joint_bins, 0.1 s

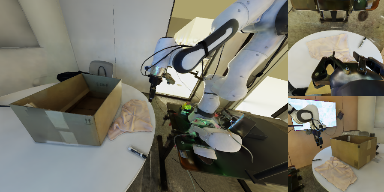R joints 5 -14 3 -149 3 138 4, 431 68 256, 6 3 -100, -2 100 3, 74. Camera 454 536 553, 4 -85 -53, -98 -13 14

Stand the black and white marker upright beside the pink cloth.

129 134 132 129 126 133 137 219
